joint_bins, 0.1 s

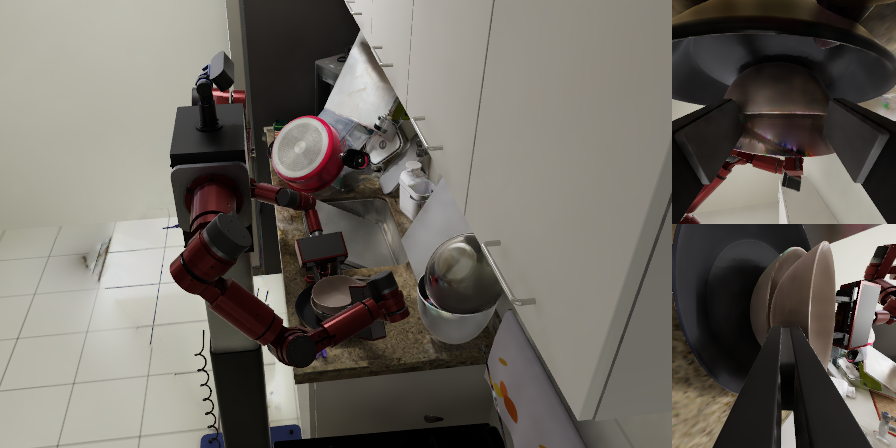R joints 136 -79 54 62 87 -91 14, 347 -211 231, -30 76 -58, -12 57 81, 0. L joints -83 -103 145 -98 -20 51 -144, 307 -50 214, 14 -86 -49, 99 16 0, 62. Camera 109 -1553 1459, 12 82 -56, 99 -14 0

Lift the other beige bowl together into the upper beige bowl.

128 128 128 127 128 128 128 0 129 128 128 128 128 128 128 195
